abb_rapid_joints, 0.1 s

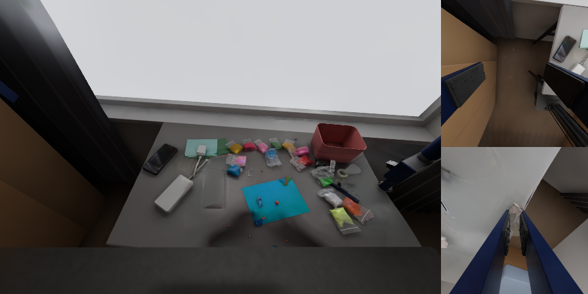R joints -17 25 1 -61 91 74 -28, 461 -640 27, 0 0 -100, 39 -92 0, 11. L joints -166 -56 106 -74 -41 133 -5, 531 593 376, 18 0 -98, -1 -100 0, 86. Torso joints 478. Base. Head 0 49. Camera 117 -2 646, 66 0 -75, 0 -100 0
T_ROB_R: MoveAbsJ [-17.3,24.6,1.3,-60.5,91.0,73.7,-28.3], vmax, fine, tool0;
T_ROB_R: g_MoveTo 10.9;
T_ROB_L: MoveAbsJ [-165.7,-56.4,106.3,-74.4,-40.6,133.0,-5.4], vmax, fine, tool0;
T_ROB_L: g_MoveTo 86.0;
Set_torso [478.3];
Set_base [0.0,0.0,0.0];
Set_head [0.0,48.6];

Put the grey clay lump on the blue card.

T_ROB_R: MoveAbsJ [-15.8,24.1,1.4,-61.3,90.8,75.4,-28.0], vmax, fine, tool0;
T_ROB_R: g_MoveTo 10.0;
Set_head [0.0,48.5];
